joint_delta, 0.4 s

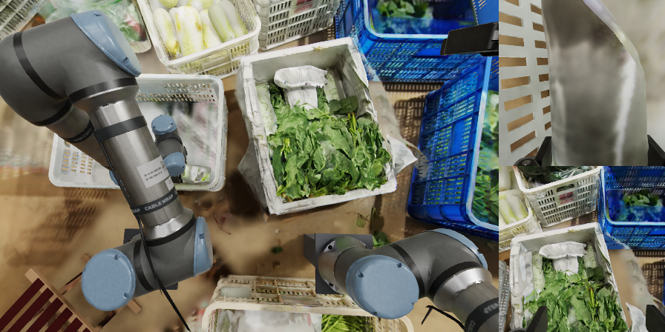R joints -72 -54 -112 -77 83 15, 382 -324 792, 47 2 -88, 2 -100 -1, 87. L joints -69 -155 -132 -4 99 -66, 284 285 63, -38 3 -92, 92 -8 -38, 81. Camera 150 -14 1129, 16 2 -99, 2 -100 -1

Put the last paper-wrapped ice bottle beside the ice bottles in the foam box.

R500500500500500500501 L477668490338492479470
